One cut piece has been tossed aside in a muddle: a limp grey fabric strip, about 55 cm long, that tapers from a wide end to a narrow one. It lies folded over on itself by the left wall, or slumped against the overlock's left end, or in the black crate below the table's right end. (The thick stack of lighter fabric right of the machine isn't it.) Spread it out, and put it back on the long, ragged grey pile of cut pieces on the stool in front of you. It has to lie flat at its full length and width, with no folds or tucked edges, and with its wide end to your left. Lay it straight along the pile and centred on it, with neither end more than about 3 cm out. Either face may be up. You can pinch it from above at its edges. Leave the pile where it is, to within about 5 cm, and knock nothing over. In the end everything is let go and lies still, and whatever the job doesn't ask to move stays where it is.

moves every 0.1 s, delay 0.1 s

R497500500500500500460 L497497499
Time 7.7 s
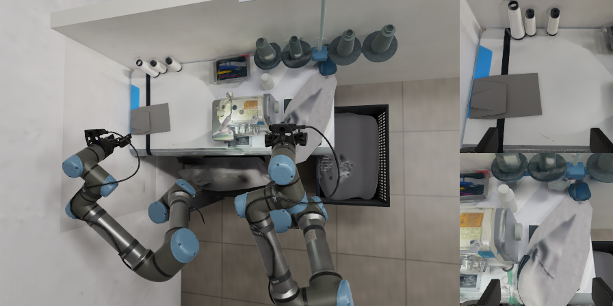C573 R476772282499587549600501501088 L293773284500588548600500500087

R494501501499500500460 L494494499
R485502501499500500460 L486485497499500501500
R478502502498500500464 L481479495
R466502503497499500479 L471468491497500501500
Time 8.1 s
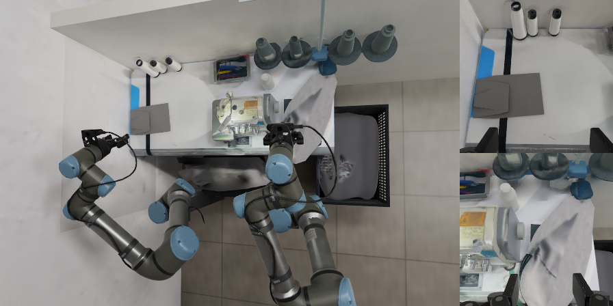C573 R473773282499588548600501501052 L290769283499588547600501500087

R459504504496499500489 L466462488497500501500
R449505505496499500500 L462457485496499502500
R444505506496499500500 L463457483497499502500
R439505506495499499500 L464457481497500501500
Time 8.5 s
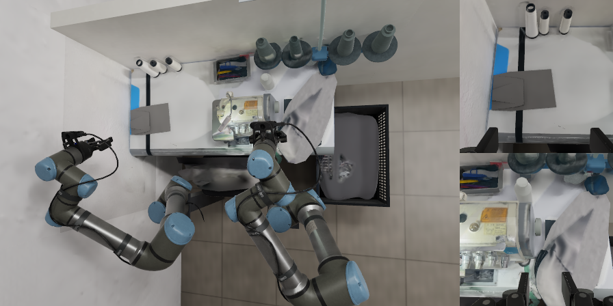C573 R455775283498590543600501502036 L277754277497590543600503501087

R438505507494499499500 L464456479497500501500
R436505506494499500500 L466456475
R437505506495499500500 L468455472497500500500
R436506506495499500500 L470455468
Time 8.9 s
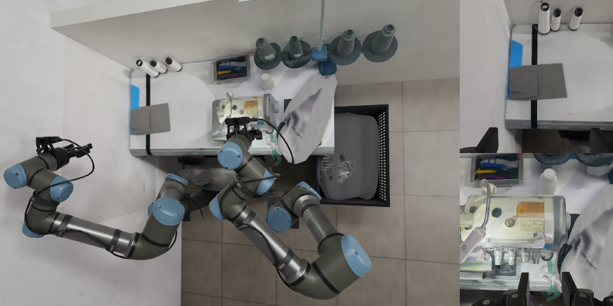C573 R432776284498593537600501503036 L265738268497592540600503501087

R437506506495499499500 L472454467498500500500
R436506507494499500500 L476456464
R434506506494499500500 L479456463498500500500
R434506506494499500500 L484458461
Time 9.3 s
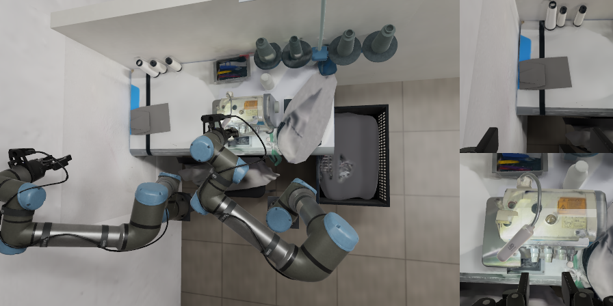C573 R409779286499595530600500504036 L256722255497592538600503501087

R435506505495499500500 L487458460
R437506506495499500500 L493460458501500500500
R437507506495499500500 L496461458502500500500
R439510508494499500500 L500468463503499500500
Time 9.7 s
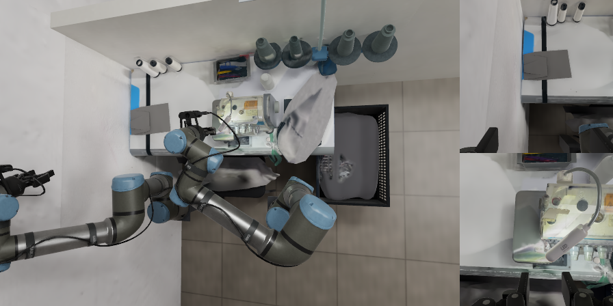C573 R386781287499597524600500506036 L254707240497592538600503501087

R440513508494499500500 L501474469
R444519511495499500500 L502484480
R446523512496499499500 L501489487501500500500
R451530515496499500500 L501496494
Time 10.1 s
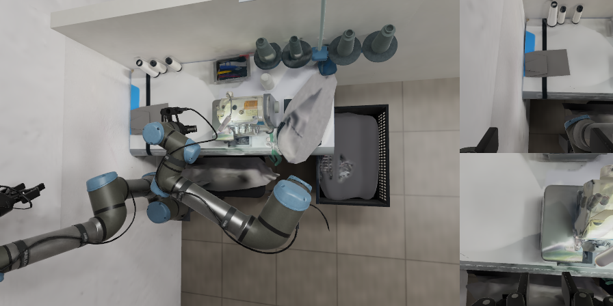C573 R366787290499598518600500507036 L255700231497592540600503502087

R453534517496499500500 L500498497
R456541519496499500500
R457544522496499500500
R459546522496499500500
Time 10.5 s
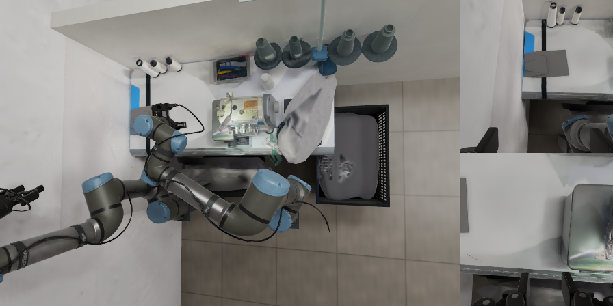C573 R351798295499599514600500508036 L255699231497591541600503502087

R460546522496500500500
R461545522496500499500
R460546522496500500500
R460545522496499500500
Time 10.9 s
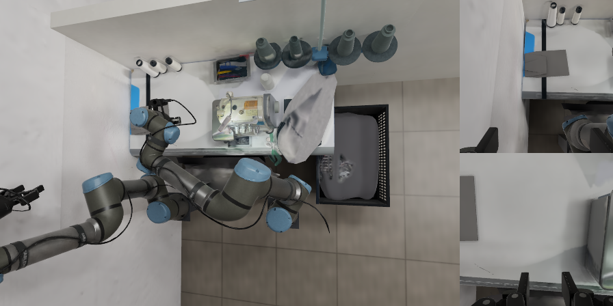C573 R336815302500600509600500508036 L255699231497591540600503502087

R461546521496499500500
R462545522496499500500
R462545521497499500500
R465540519497499500500
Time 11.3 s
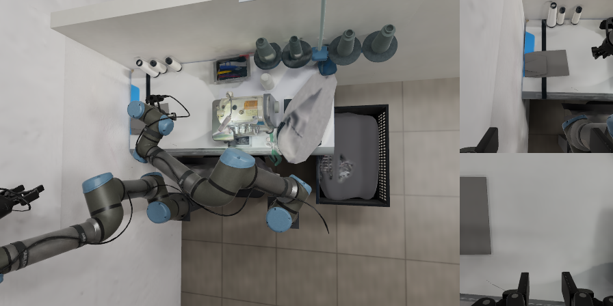C573 R320833310500600504600500510036 L255699231497591540600503502087

R469536517
R476528513497500500500
R481524511
R487515507
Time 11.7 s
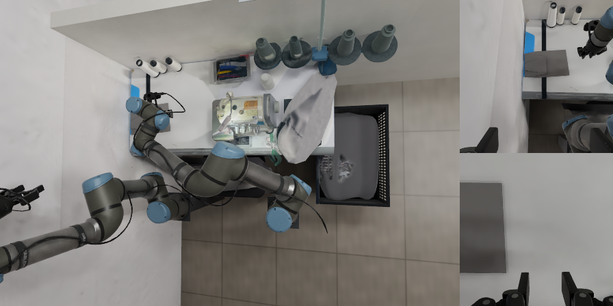C573 R311843315500600501600500510036 L255699231497591540600503502087

R491511505
R496505502
R498503501
hold
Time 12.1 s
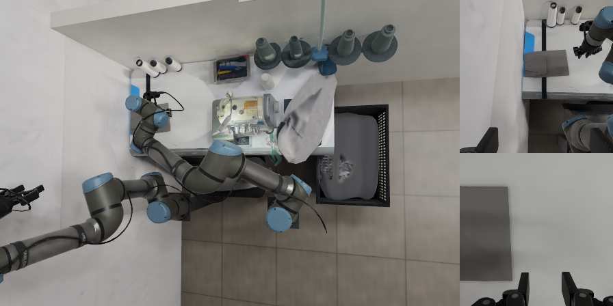C573 R308846317500600501600500510036 L255699231497591540600503502087

hold
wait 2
R497505501
R494509502
R487519504
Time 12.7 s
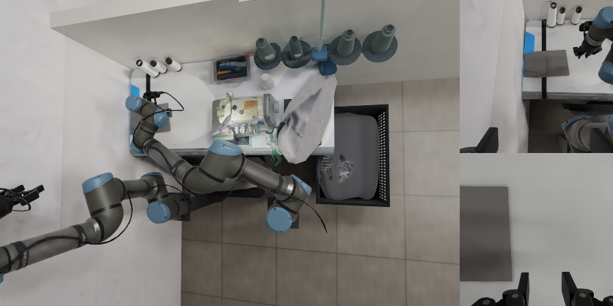C573 R308847317500600500600500510036 L255699231497591540600503502087

R482526505
R476535507
R473539509
R473538509
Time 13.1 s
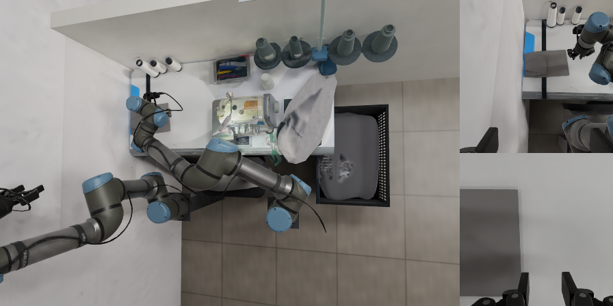C573 R302857319500600500600500510036 L255699231497591540600503502087

R476535508
R483524505
R488517503
R494508501
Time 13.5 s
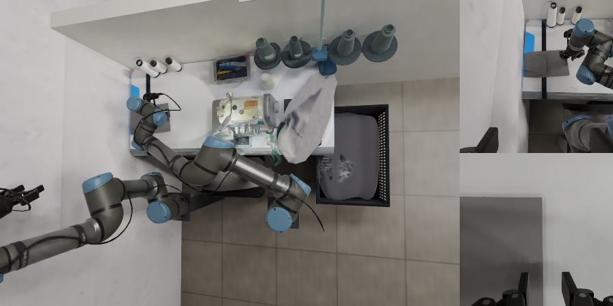C573 R293868321500600501600500510036 L255699231497591540600503502087

R498504500
hold
hold
hold
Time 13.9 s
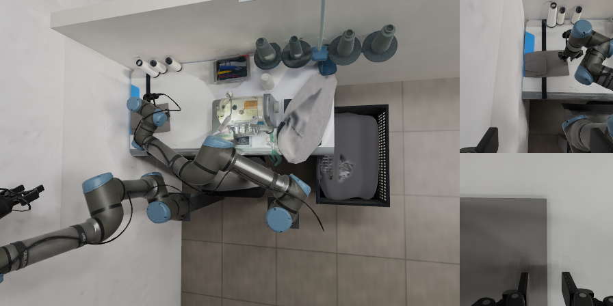C573 R293870321500600500600500510036 L255699231497591540600503502087

hold
R499501500
R499504500
R500508500
R500512500
R501513499
R500511500
R500507499
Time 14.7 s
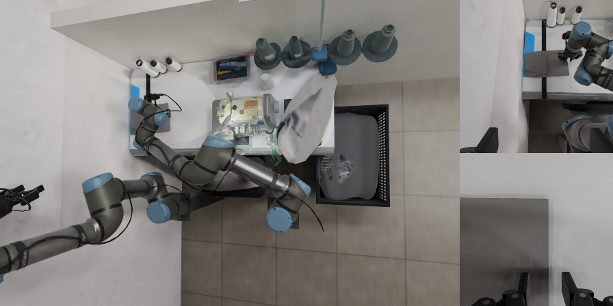C573 R293873321500600501600500510036 L255699231497591540600503502087

R500504500
hold
hold
R500501500500499500465
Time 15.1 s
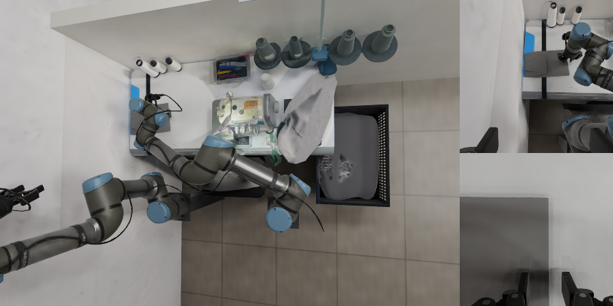C573 R293874321500600500600500510036 L255699231497591540600503502087

R500501500500499500465
R500501500500499500466
R500501500500500500481
R500501500500500500493
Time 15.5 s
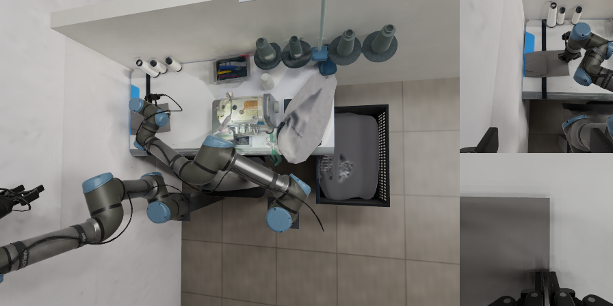C573 R293874321500600501599500511008 L255699231497591540600503502087

R500500500500500500493
R500500500500500500493
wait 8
R500500500500500500515
R500500500500500500515
R500500500500500500515
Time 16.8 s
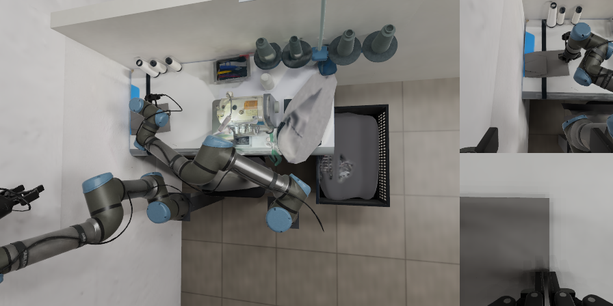C573 R293874321500600501599500511013 L255699231497591540600503502087

R500500500500500500505
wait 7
R500501499
R501502498
R500502498
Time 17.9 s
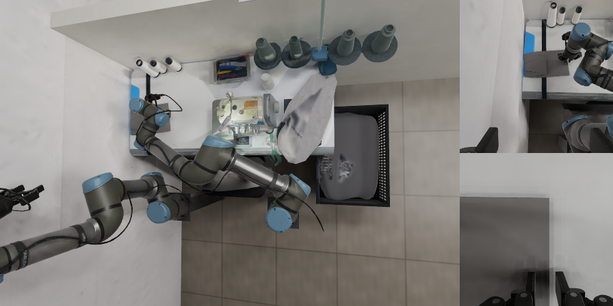C573 R293874321500600500599500511023 L255699231497591540600503502087

hold
R499497500
R499497500
R499497500
R499498500
